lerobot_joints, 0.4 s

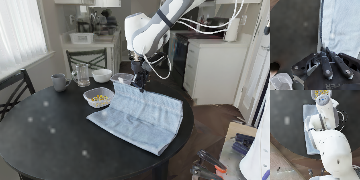R joints 11 8 -16 -129 -12 137 5, 532 -85 166, -1 -20 -98, 0 98 -20, 9. Camera 128 571 508, 51 -75 -41, -83 -56 0
{"j1.pos": 10.8, "j2.pos": 8.3, "j3.pos": -16.4, "j4.pos": -128.8, "j5.pos": -12.1, "j6.pos": 136.7, "j7.pos": 4.5, "grip.pos": 10}

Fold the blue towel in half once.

{"j1.pos": 17.4, "j2.pos": 5.4, "j3.pos": -13.4, "j4.pos": -128.6, "j5.pos": -24.2, "j6.pos": 128.8, "j7.pos": 22.9, "grip.pos": 0}
